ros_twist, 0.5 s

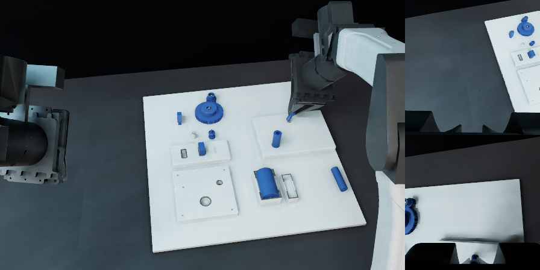R 477 -273 54, 50 20 -84, -1 -97 -24, 10. L 297 169 178, 59 -16 -79, -26 -97 0, 30. Camera -112 -3 708, 64 -9 -76, -15 -99 -2

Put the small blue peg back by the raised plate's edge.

right_twist: {linear: {x: 0.001, y: -0.001, z: 0.001}, angular: {x: 0.00, y: 0.00, z: 0.00}}
right_gripper: {position: 0.000}
left_twist: {linear: {x: 0.000, y: 0.000, z: 0.000}, angular: {x: 0.00, y: 0.00, z: 0.00}}
left_gripper: {position: 0.030}
